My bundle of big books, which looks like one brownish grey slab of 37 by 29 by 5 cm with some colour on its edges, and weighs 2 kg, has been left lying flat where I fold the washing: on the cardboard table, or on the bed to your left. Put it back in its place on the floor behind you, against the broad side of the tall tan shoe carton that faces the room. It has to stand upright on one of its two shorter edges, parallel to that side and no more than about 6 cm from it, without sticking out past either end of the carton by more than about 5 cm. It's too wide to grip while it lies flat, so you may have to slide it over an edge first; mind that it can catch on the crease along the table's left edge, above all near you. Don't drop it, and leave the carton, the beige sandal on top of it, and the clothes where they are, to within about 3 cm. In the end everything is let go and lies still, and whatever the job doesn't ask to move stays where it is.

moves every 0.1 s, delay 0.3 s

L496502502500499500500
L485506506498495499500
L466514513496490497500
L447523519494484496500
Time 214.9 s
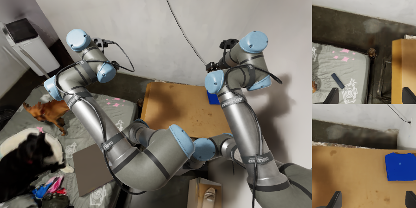C559 R586640387504588547600499494087 L434643391502589547600499499088

L430532522493479495500
L416542521492475494500
L402553518490471493500
L392565511489468493500
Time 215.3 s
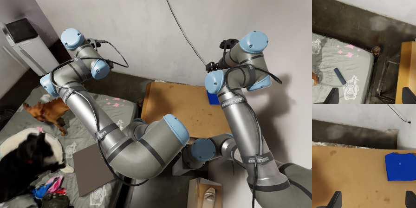C559 R586640387504588547600499494087 L418650397498591541599495516088

L385577503488465493500
L383589490488462493500
L384600478488461493500
L427567482492475496500
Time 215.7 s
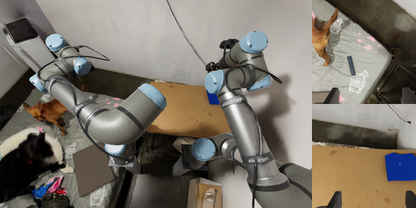C559 R586640387504588547600499494087 L380673400493596527584491554088

L431573474492475496500
L428586462490471496500
L437578464492474496500
L446578458491474497500
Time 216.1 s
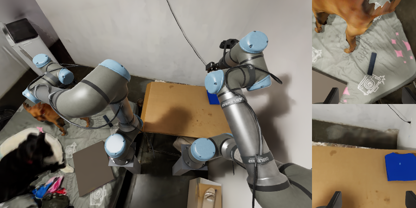C559 R586640387504588547600499494087 L349700393493599513558494581088

L449589448491472497500
L456581453491475497500
L467578451492477498500
L472584444491475498500
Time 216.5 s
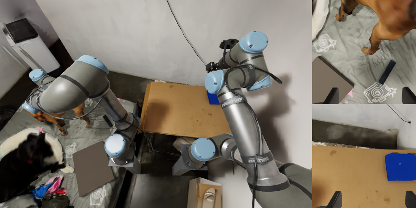C559 R586640387504588547600499494087 L325734375496600497523503597088

L471614422488467497500
L484604427489470498500
L495592433490474498500
L503578442491478498500
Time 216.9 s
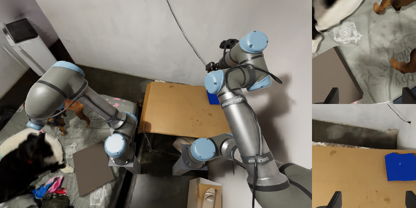C559 R586640387504588547600499494087 L315766354503599486491515599088

L507563453492482498500
L508547465494487499500
L505528479497492500500
L502512491499497500500
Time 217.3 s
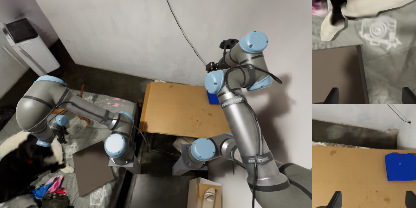C559 R586640387504588547600499494087 L315796332511596476463527589088

L501504498
hold
hold
hold
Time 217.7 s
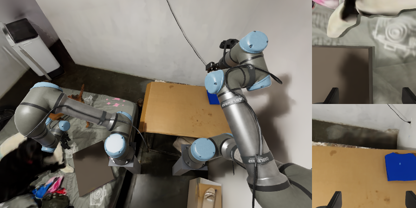C559 R586640387504588547600499494087 L317803327513596474458529586088

hold
L500506501500500500460
L500512502500499500460
L499516503500499500460
L499516504500500500460
L499512504500500501460
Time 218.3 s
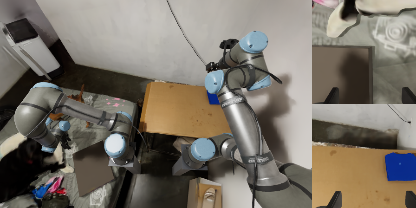C559 R586640387504588547600499494087 L317805327513596474458529586070

L500513504500500501460
L500514503500500500468
L500516503500500500485
L499514503500500500493
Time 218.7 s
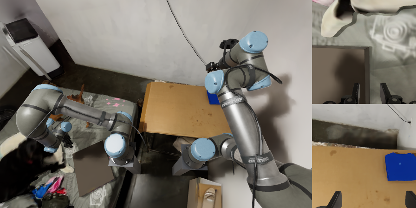C559 R586640387504588547600499494087 L316809328513596474457529585016

L500513504
L500512504
L500511503
L499509503
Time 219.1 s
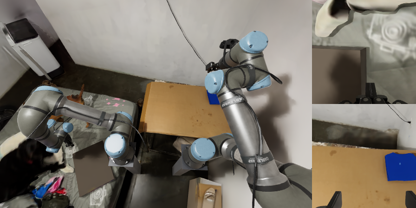C559 R586640387504588547600499494087 L316815329513596474457529585001

L499508502
L500506502
L500506502
L500506502
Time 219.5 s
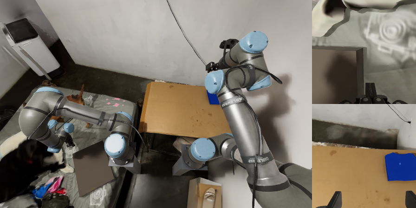C559 R586640387504588547600499494087 L316819330513596474457529585001

L499506502
L500505502
L500505502
L500505502
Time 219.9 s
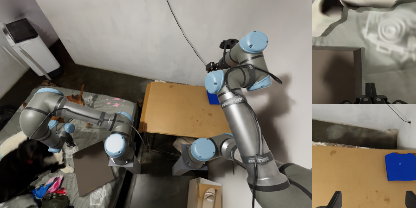C559 R586640387504588547600499494087 L316821330513596474457529585001

L500504502
L500504502
L500503502
L500503501
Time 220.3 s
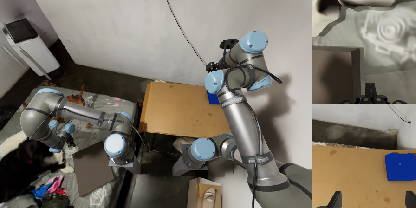C559 R586640387504588547600499494087 L316822330513596474457529585001

L500503501
L500503501
L500503502
L500503502
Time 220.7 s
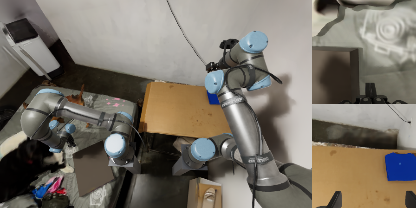C559 R586640387504588547600499494087 L316823331513596474457529585001

L500503502
L499503501
L500503501
L500503501
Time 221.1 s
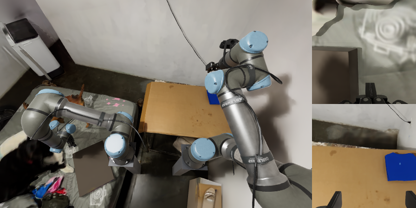C559 R586640387504588547600499494087 L316824331513596474457529585001

L500503502
L500502502
hold
hold
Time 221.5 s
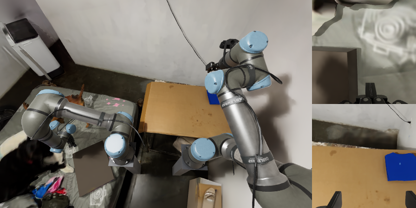C559 R586640387504588547600499494087 L316825331513596474457529585001

hold
L502505497
L503510494
L504514491
L503510493
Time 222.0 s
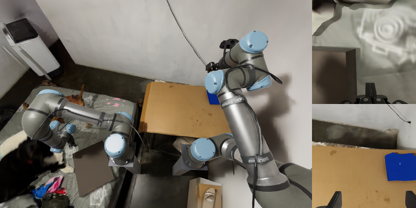C559 R586640387504588547600499494087 L316826331513596474457529585001

L503510493
L503511493
L504514491
L504514491
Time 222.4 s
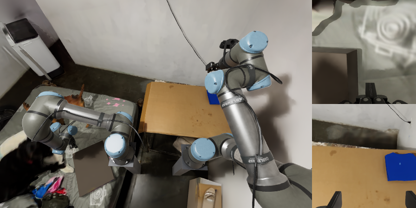C559 R586640387504588547600499494087 L317830329513596474457529585001

L502509493
L502510494
L502511493
L502511494
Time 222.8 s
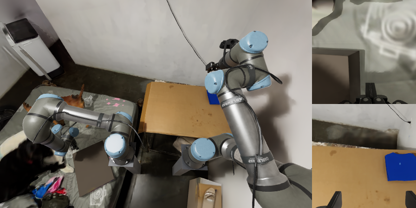C559 R586640387504588547600499494087 L319835326513596474457529585001

L501508495
L500507497
L501503495
L502497493
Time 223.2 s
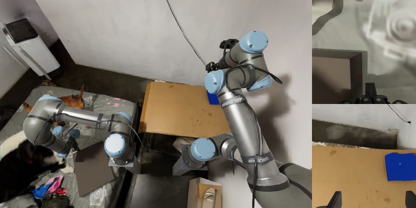C559 R586640387504588547600499494087 L319838325513596474457529585001

L504492491
L503490490
L505491487
L505491485
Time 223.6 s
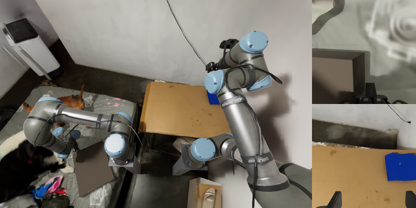C559 R586640387504588547600499494087 L320838323513596474457529586000

L504494489
L504494489
L505493488
L505493488
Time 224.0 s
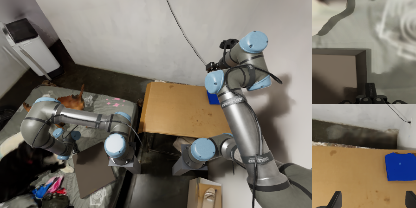C559 R586640387504588547600499494087 L322835319513596474457529586000

L504493488
L505493488
L504494489
L503493492
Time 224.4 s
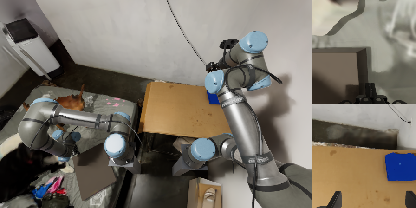C559 R586640387504588547600499494087 L324834316513596474457529586000

L502493493
L500495496500497500500
L498500502500495500500
L495507502500495500500
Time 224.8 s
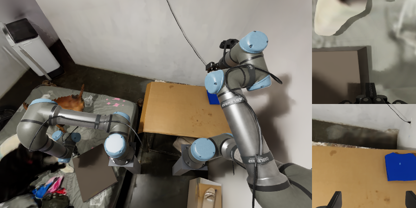C559 R586640387504588547600499494087 L325832313513596474457529585000

L496512500500497500500
L496516497500497500500
L496515496500497500500
L495515496500497500500
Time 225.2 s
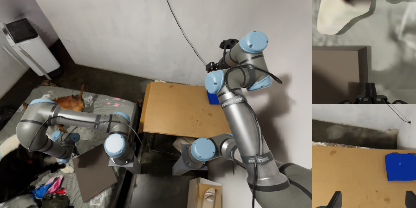C559 R586640387504588547600499494087 L324833313514596475453529583001

L496511497
L500504496
L503496494
L506493491
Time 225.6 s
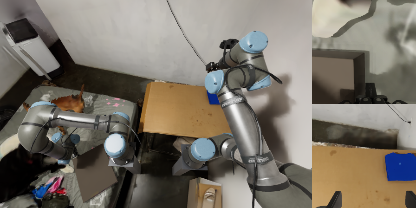C559 R586640387504588547600499494087 L323839312515596475450529582001

L505491489
L506491487
L507491486
L505493489
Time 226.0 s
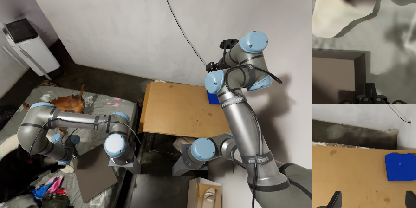C559 R586640387504588547600499494087 L324837310515596476450529582000

L505494489
L505493488
L506494489
L506493489
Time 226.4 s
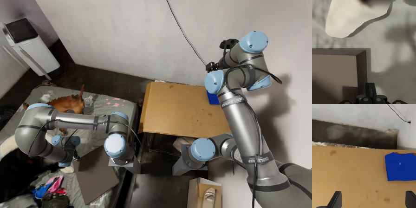C559 R586640387504588547600499494087 L326835306515596476450528582000

L500500500
L500500500
L492507510
L497504505
